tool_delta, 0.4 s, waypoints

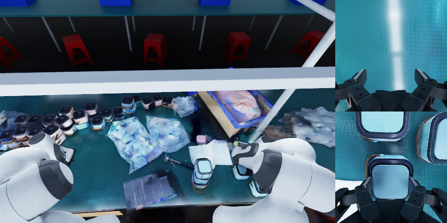R 495 1029 421, -1 100 0, 7 0 -100, 61. L -570 974 395, 1 100 0, -3 0 -100, 85. Camera 1114, 1 76 65, 100 -1 0

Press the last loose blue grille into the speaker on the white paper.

R500500498500501503479 L500500500500500500501
